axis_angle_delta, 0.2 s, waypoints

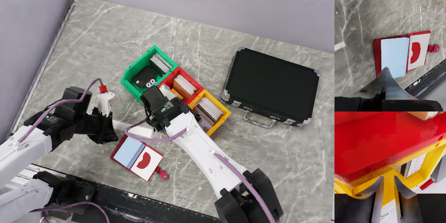R 329 -47 72, 45 -27 -85, 75 -41 52, 19. L 208 189 63, 26 -55 -79, -25 -83 50, 0. Camera 143 -4 766, 26 7 -96, 27 -96 0

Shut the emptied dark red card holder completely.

right position: -0.3 0.1 4.9; rotation: 0.54 -0.44 0.72 1.3; gripper: 2.0
left position: 0.0 0.0 0.0; rotation: 0.38 0.70 -0.61 0.1
